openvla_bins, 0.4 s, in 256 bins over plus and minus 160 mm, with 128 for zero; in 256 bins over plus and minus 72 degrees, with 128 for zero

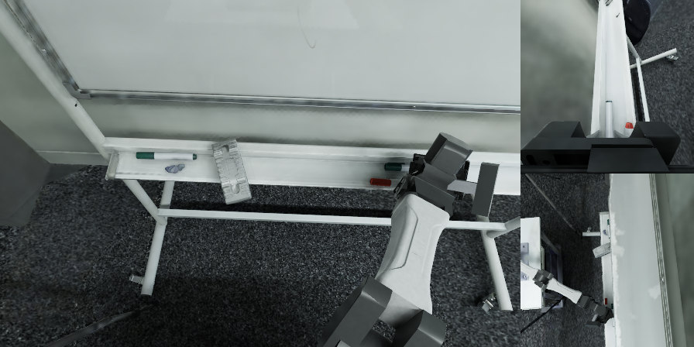R 362 -13 744, 63 -16 76, -4 97 23, 27. Camera 695, 1 -45 -89

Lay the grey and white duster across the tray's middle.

128 104 84 135 132 124 94
